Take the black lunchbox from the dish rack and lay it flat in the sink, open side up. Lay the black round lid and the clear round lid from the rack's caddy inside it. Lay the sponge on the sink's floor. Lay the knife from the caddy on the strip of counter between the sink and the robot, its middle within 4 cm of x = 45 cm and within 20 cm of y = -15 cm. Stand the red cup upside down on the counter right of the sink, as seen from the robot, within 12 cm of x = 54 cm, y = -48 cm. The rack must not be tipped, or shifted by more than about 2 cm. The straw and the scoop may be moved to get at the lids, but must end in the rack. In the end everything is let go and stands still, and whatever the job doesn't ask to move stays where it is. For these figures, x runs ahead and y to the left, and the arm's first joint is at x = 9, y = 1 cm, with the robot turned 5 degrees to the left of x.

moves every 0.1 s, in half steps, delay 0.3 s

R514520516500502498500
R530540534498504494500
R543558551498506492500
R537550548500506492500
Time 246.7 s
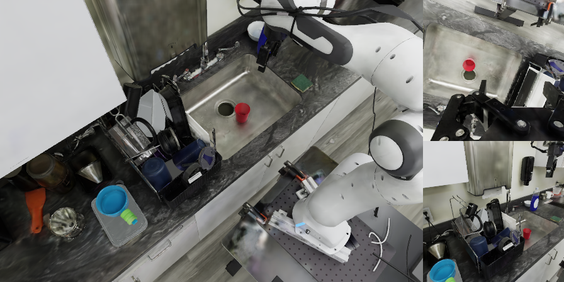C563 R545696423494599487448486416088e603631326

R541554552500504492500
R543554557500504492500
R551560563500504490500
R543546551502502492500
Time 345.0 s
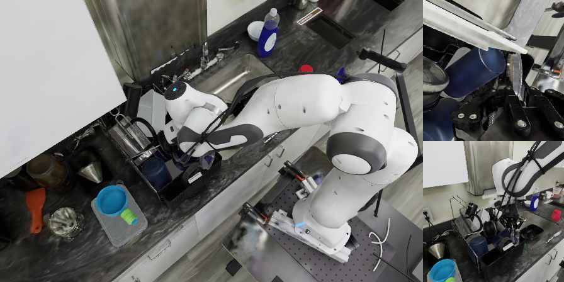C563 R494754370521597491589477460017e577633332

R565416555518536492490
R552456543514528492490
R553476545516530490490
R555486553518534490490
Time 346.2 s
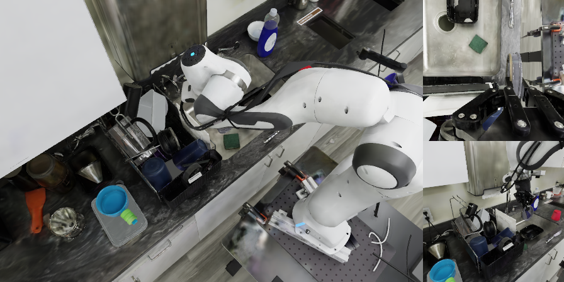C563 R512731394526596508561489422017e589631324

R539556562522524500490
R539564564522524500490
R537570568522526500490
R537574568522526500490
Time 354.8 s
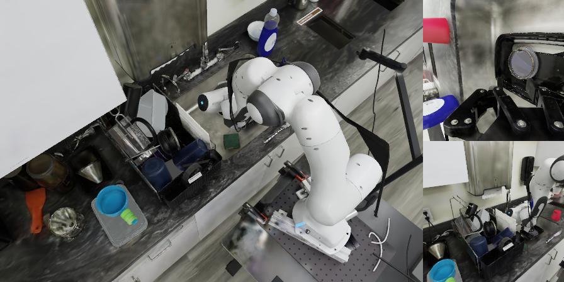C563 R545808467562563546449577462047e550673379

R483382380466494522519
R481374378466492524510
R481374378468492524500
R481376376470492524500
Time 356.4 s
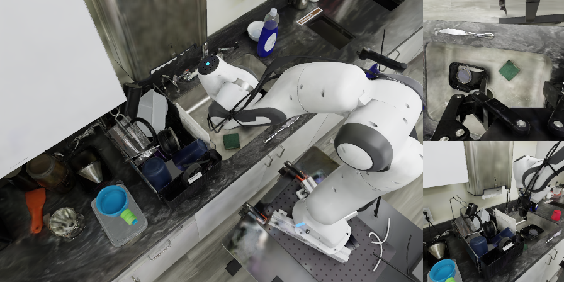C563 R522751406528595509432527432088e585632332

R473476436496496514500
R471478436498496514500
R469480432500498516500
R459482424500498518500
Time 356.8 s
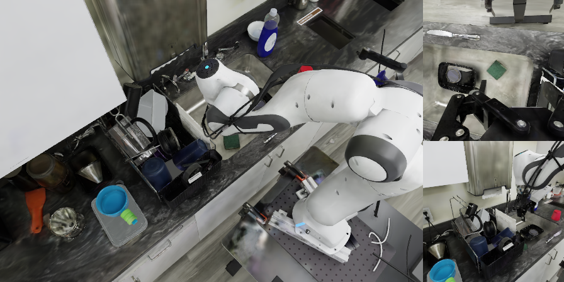C563 R516747397523597506431521430088e588631326

R469486440502498516500
R463490440504500516500
R457494437504502518500
R447496429504502522500
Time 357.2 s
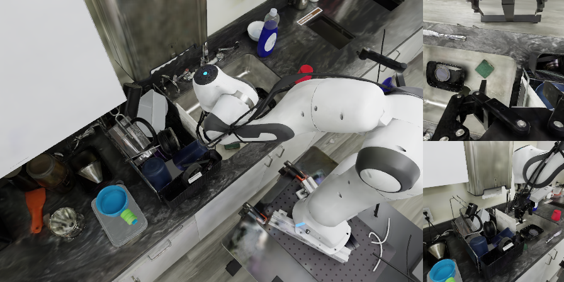C563 R511745388518598505432516429088e591631322

R457498445504502518500
R457496443506502520500
R453496441506502520500
R445496431504502522500
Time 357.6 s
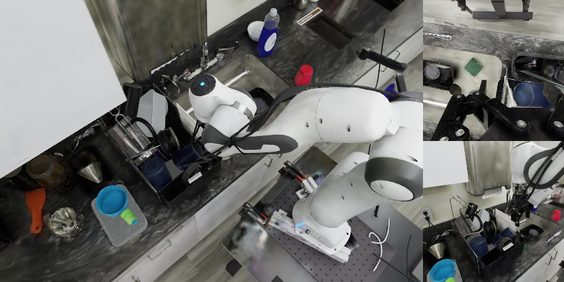C563 R504744376512599505432512428088e593631319

R457496445504502518500
R459496448504502518500
R461494454504504518500
R461496454504504520500
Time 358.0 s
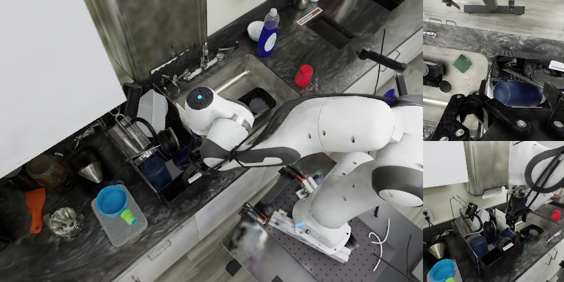C563 R497743367506600506432508428088e594631317

R462496458504504518500
R474496472504502516500
R478496478502502514500
R480494482502504512500
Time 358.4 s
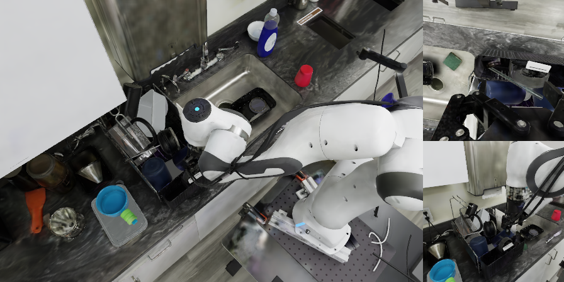C563 R491743359501600507431505428088e595631315

R480494484502504512500
R480496484502504512500
R480496484502502512500
R482496484502502512500
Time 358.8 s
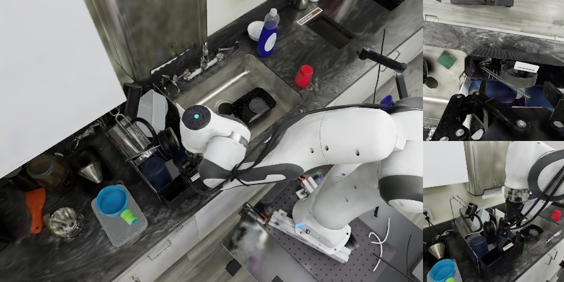C563 R489743355498600507431504428088e595631315

R482496484502502512500
R484496488502504512500
R488496492502504510500
R492498496502504510500
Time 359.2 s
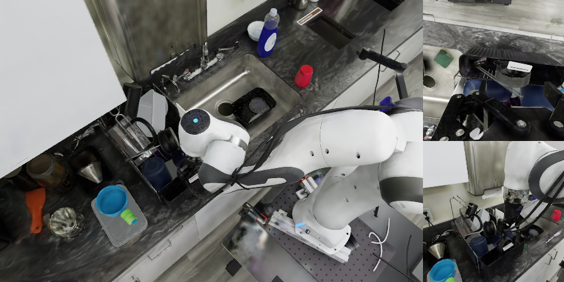C563 R487743352496600508431503427088e595631314

R494498500500502508500
R494498500500502508500
R494496500500502508500
R496496502500502508500
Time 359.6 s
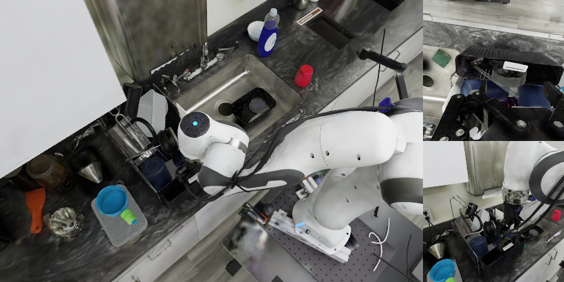C563 R486742351495600508431502428088e595631314

R500496502
R502498502
hold
hold
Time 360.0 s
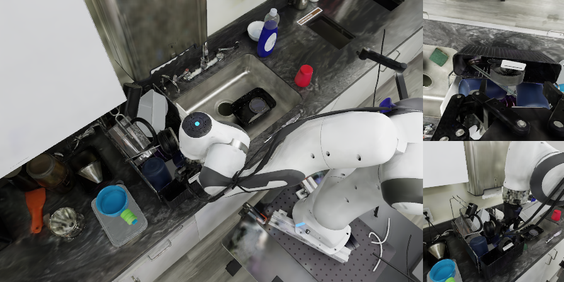C563 R485742351492599508431500428088e596631314

hold
hold
hold
R496526504510498508500
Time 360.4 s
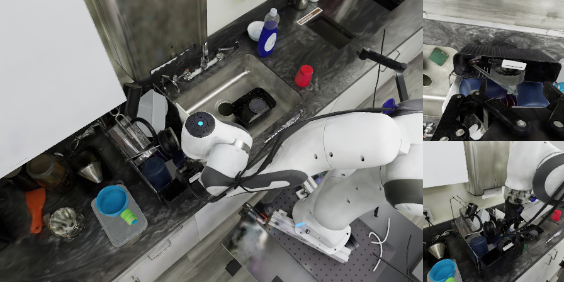C563 R485742351491599508430500428088e597631314

R494550508518494516500
R496570510520494518500
R500576510520494514500
R500556510516496508500
R494548514510496502500
R488542518506498500500
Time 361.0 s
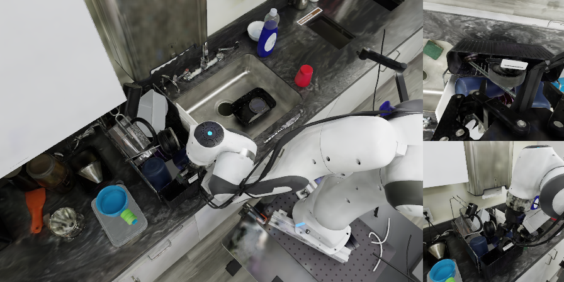C563 R484748351482597513431497427088e597631313

R484540518
R484540516
R486536512
R486532510
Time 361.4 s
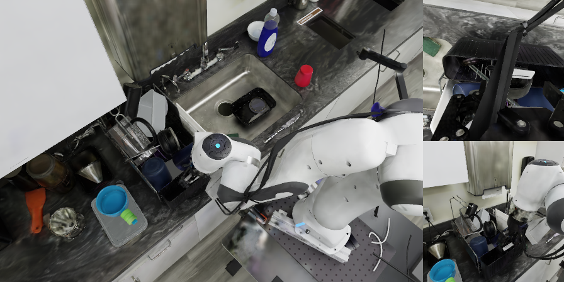C563 R484754352479596517432498427088e595631314

R486530510
R486528510
R486528510
R486524508
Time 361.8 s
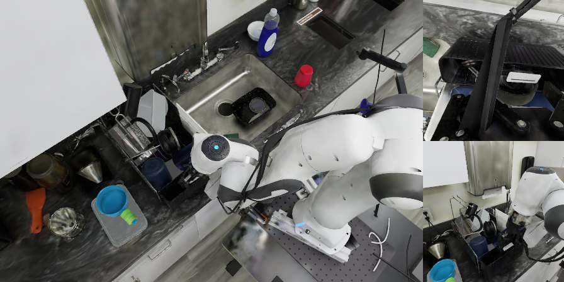C563 R483759353479596517432498427088e590631317

R486518506
R488512506
R488506506
R488504506
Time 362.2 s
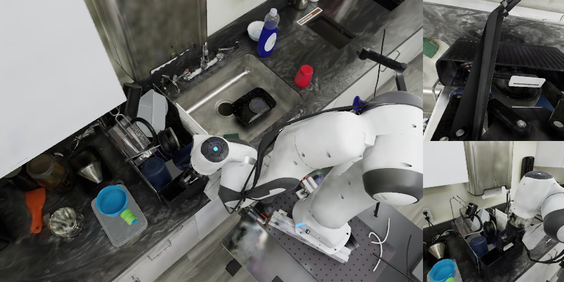C563 R483761354479596518432498427088e587631318

R488504506
R488504504
R488504504
R492504502
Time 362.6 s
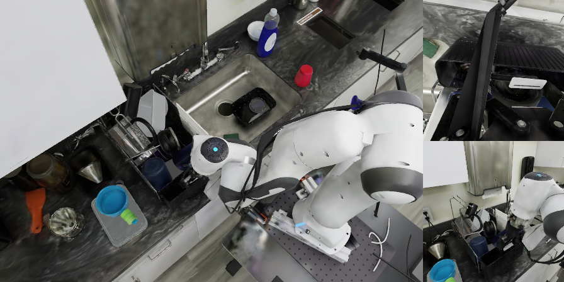C563 R483762354479596518432499427088e587631319

R496502500
hold
hold
hold
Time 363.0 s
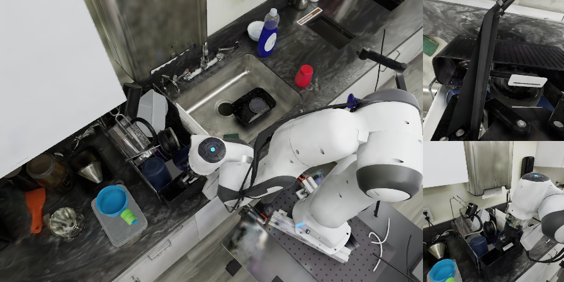C563 R482763355479596518432500426088e585631320

hold
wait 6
R502498500502500500460
R502498500502500500460
R502498500502500500460
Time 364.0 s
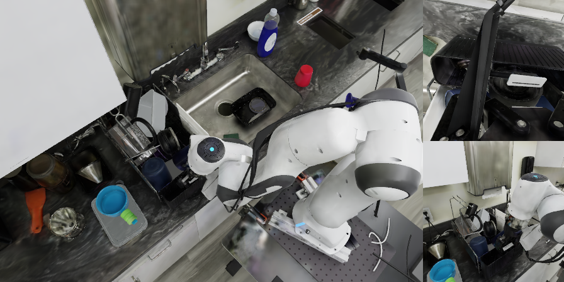C563 R481763354479596518433499426088e584632320

R502498498500500500460
R502500498500500500460
R502500498500500500460
hold
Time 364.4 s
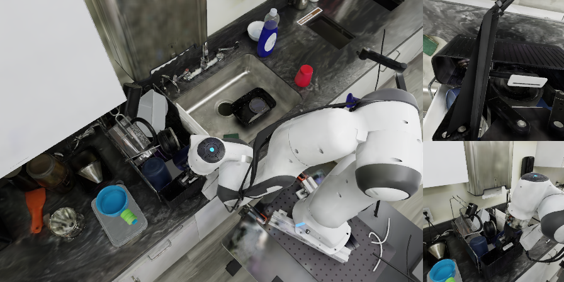C563 R481763355479596519432500426077e585631320

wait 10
R504452496
R508402492
R530370510498492492490
R548352531498482486490
R561382553496476480490
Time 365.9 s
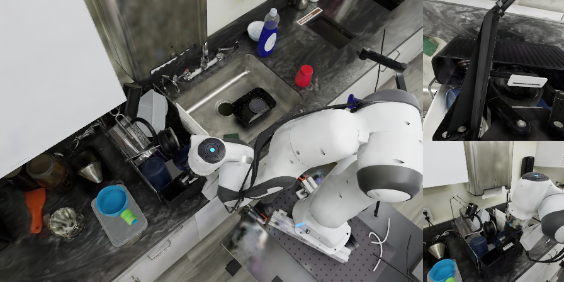C563 R482761354479596518432499427077e587631319

R565422563494474478490
R565456567492472476490
R543482549490478480490
R539486550490476480490
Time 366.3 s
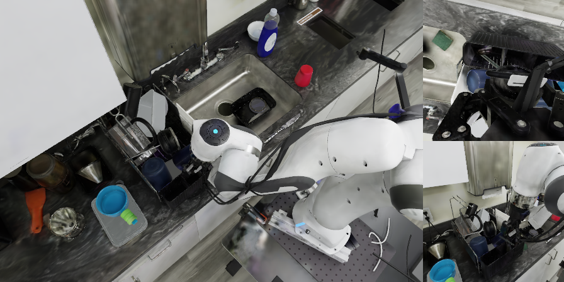C563 R488743359484597518437504423077e601632311

R541486558490474478490
R549482571490472474490
R537484562492478480490
R537492572494478478490
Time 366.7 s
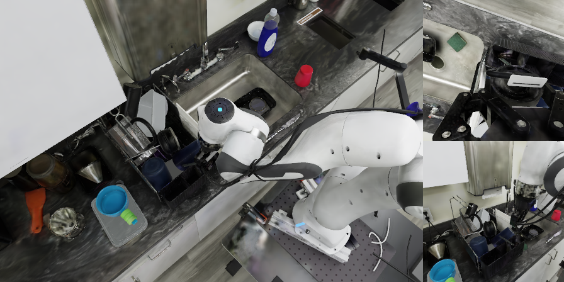C563 R497739366492599515446508416077e605632311

R541500580494474476490
R547506593494472472490
R533506576494478478490
R529516580494478478490
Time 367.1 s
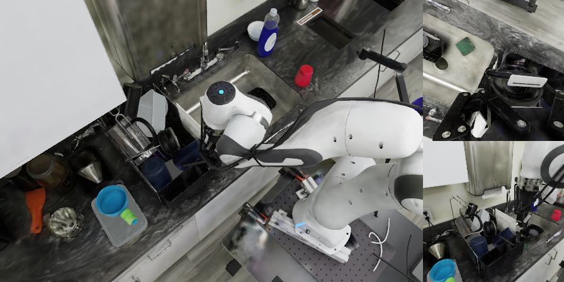C563 R504737374499599511456510411077e605632313

R531526582496474476490
R537534594496472474490
R529530580494478478490
R525538582494478478490
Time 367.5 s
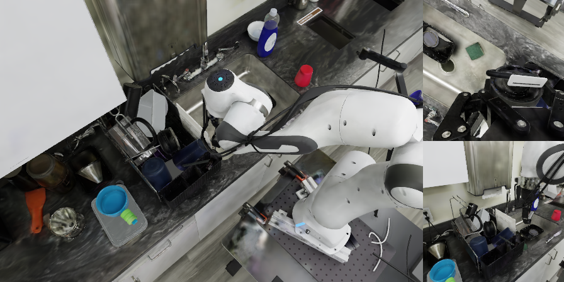C563 R510738382506599510465512407077e602631315

R523544586494476478490
R525554592494474476490
R519548580496480480490
R517552584496480480490
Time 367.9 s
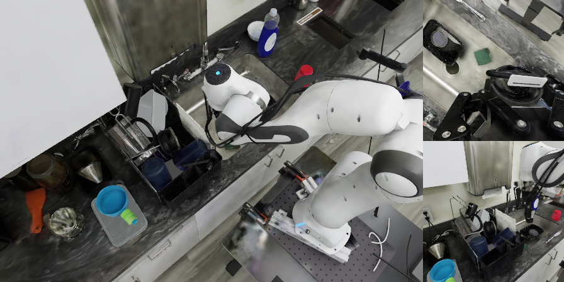C563 R516743392515598511477514404077e597631321

R515556588496478480490
R517564598496474480490
R511556586496478484490
R511560590496478486490
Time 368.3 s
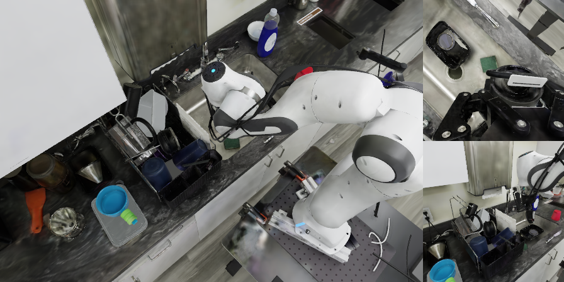C563 R520750400523597511488514402077e590631327

R513564592498478484490
R517568600498474482490
R511560586498478486490
R513564588496478486490
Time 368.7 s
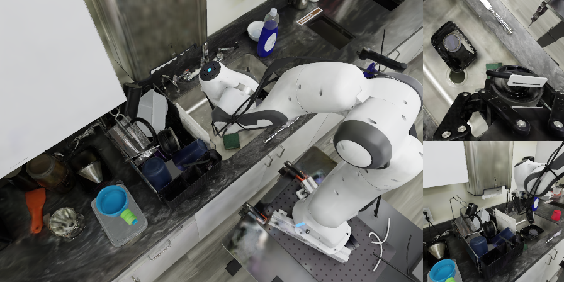C563 R524757409529595512498513401077e584632335

R515566592496478484490
R519572600498474482490
R515564588498478486490
R515568588496478484490
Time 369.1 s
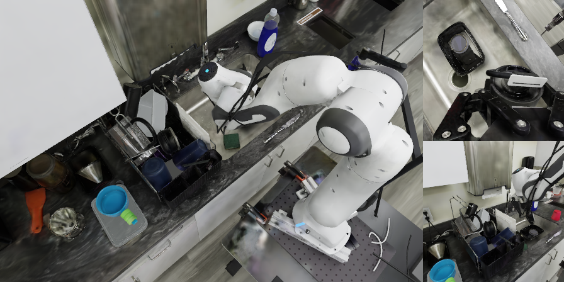C563 R527764418535593515508513401077e577635342

R517570590496476484490
R519574598496474482490
R517566586498478486490
R519570588496478484490
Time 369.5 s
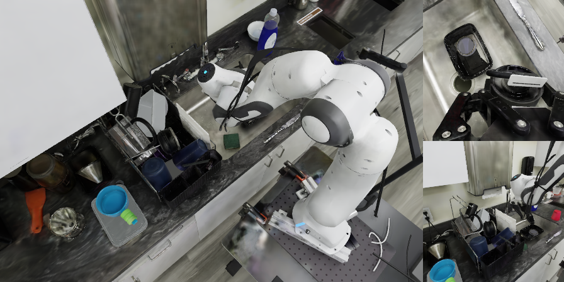C563 R530770426539590517517511402077e572638348

R521572592496476484490
R523576598496474482490
R519568586498478486490
R519576584498478486490
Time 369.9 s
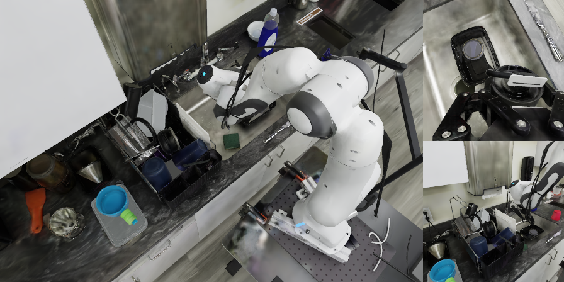C563 R533778436545587521528508404077e566643356

R521580584498478484490
R523588590498476484490
R519578578498478486490
R519586574498480486490
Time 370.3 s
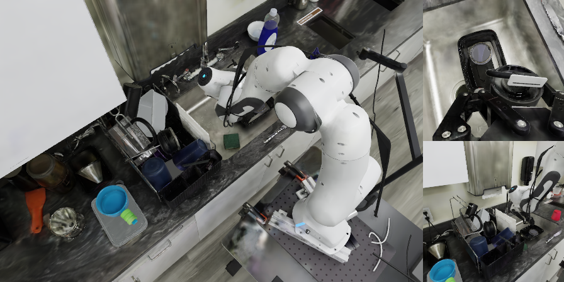C563 R536786445549584525537506407077e562649363

R519592572498478486490
R521602572500478486490
R519590564500480490490
R517596556500482490490
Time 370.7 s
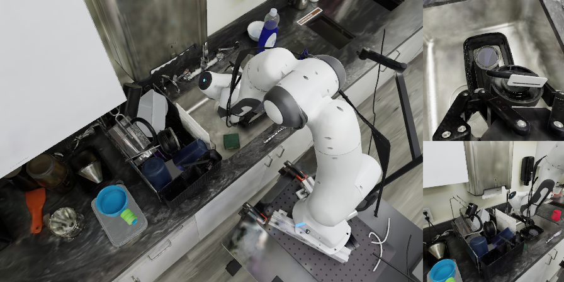C563 R539795453552581529545503411077e557656369

R515602552502482490490
R515610552502482490490
R513590544502486492490
R514592542504488494490
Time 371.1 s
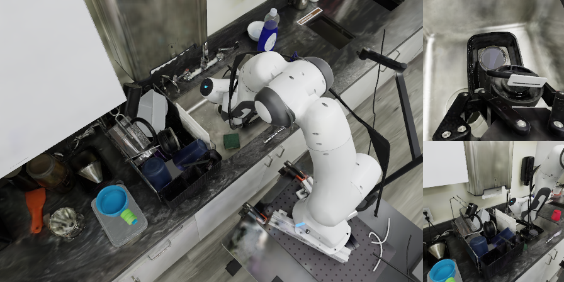C563 R541805458553578533551501414077e553664375

R512590540506488494490
R510580536506488494490
R510580532504490494490
R508574530504492496490
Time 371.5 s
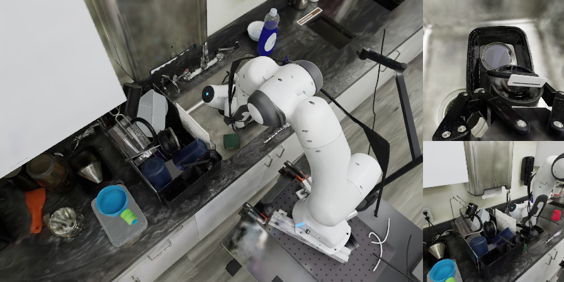C563 R543816461553577535556500417077e550673379

R508566528504492496490
R508560528504492496490
R508548524502492496490
R508544522502494496490
